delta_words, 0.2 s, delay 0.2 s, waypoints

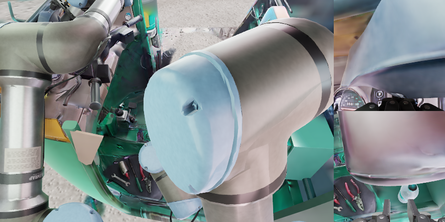R 2 740 452, 19 83 52, 94 0 -35, 26. L -520 530 893, -77 60 -22, -5 28 96, 0. Camera 840, -3 74 67, 100 5 0

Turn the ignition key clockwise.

R right 0 close 1 L right 1 away 6 tipnear 3 cw 4 tipright 1
